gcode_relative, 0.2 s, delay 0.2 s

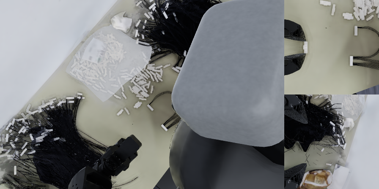R 264 -447 245, 52 20 -83, 37 -93 0, 92. L 156 174 14, -6 -42 -91, -99 14 0, 28. Camera 145 116 937, 11 -13 -99, -78 -62 0

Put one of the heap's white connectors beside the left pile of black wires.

T2 G91 G1 X0.3 Y-0.2 Z4.5 A0.0 B0.0 C0.0 S42.8
